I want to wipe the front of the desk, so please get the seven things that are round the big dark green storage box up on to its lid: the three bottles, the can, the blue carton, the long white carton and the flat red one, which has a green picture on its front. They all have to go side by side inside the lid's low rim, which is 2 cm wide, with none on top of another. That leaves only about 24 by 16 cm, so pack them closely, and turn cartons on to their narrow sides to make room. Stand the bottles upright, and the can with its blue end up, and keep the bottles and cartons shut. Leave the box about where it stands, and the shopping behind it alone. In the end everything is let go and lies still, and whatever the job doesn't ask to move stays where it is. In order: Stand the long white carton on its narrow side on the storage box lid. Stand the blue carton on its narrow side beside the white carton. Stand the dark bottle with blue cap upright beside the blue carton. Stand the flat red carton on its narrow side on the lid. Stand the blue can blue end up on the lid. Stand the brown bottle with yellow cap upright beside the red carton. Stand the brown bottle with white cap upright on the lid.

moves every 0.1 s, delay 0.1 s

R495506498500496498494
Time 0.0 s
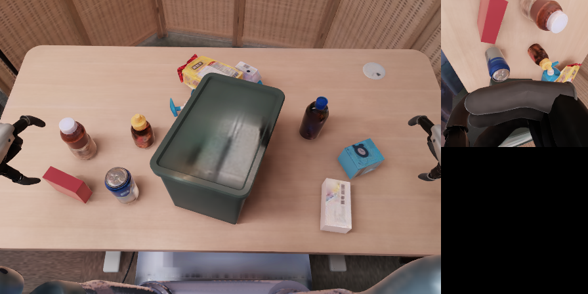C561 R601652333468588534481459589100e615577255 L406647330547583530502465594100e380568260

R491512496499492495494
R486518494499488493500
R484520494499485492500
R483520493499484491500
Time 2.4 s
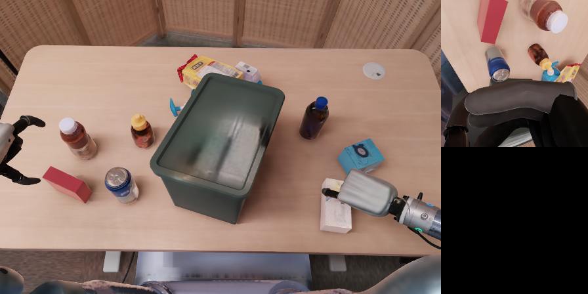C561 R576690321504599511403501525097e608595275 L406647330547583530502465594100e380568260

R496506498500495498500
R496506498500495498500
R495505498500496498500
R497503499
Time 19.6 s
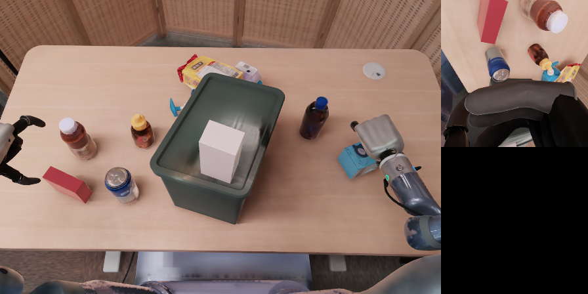C561 R593685354511599513455493589091e601594287 L406647330547583530502465594100e380568260

R504506502503504495500
R504506501503504496500
R505505501503504496500
R503505501502503497500
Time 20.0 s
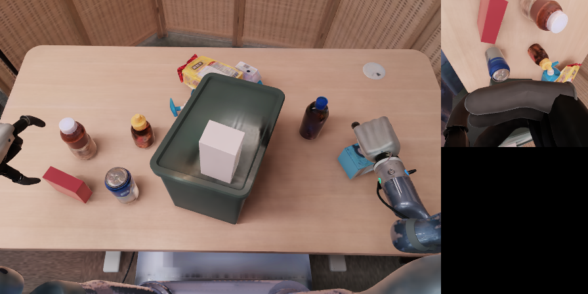C561 R595687355519597517459492591091e599599287 L406647330547583530502465594100e380568260

R501503500
R501501500
hold
hold
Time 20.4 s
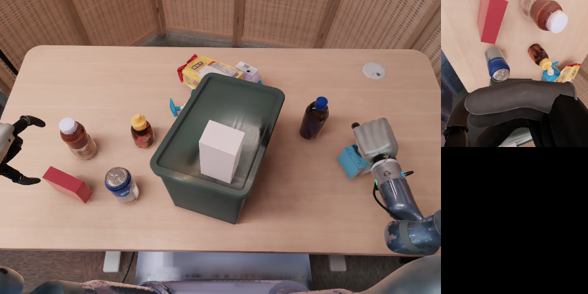C561 R595688355522596518460492591091e598602287 L406647330547583530502465594100e380568260

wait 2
R499510499
R498520499
R497516498
R498513499
R500513500
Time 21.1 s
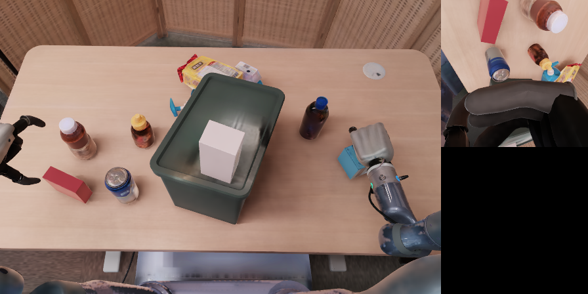C561 R595693355521596518461492592091e596607286 L406647330547583530502465594100e380568260

R499515498
R499509499
R498507499
R499507499
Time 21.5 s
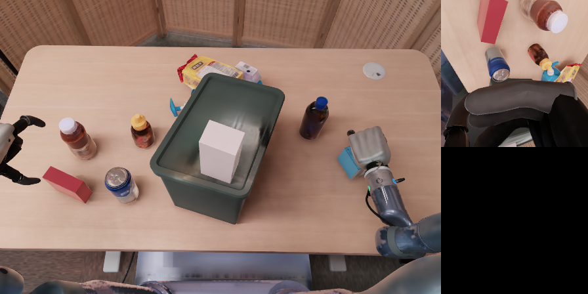C561 R596697355521596518461492592091e594611285 L406647330547583530502465594100e380568260

R499509499
R499508499
R498508499
R499508499
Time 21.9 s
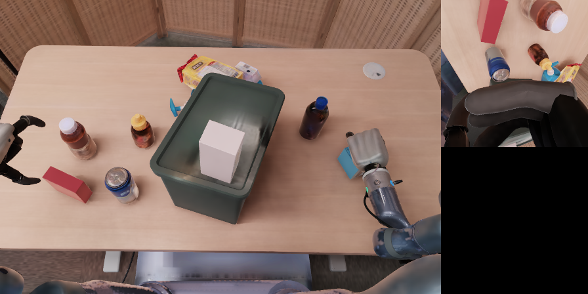C561 R595700355521596518461492592091e593614284 L406647330547583530502465594100e380568260

R499506498
R499503498500499500460
R499501499500499500460
R499500500500499500460
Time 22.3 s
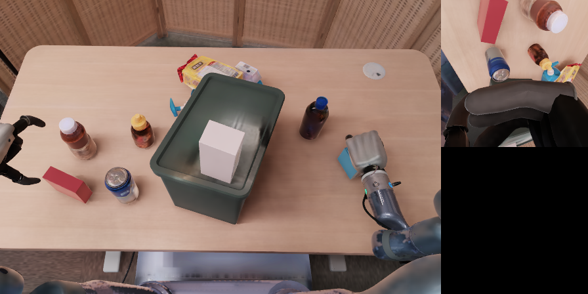C561 R595702355521596518461492592072e592615283 L406647330547583530502465594100e380568260

R499500500500499500460
R499500500500500500460
R499500500500500500460
hold
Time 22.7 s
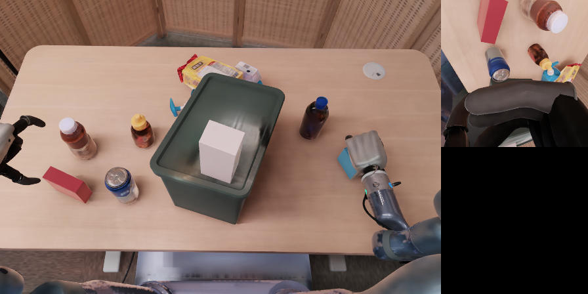C561 R595702355521596518460492591069e592615283 L406647330547583530502465594100e380568260

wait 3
R500492500
R500483500
R501477502499499503490
R500476503498497507490
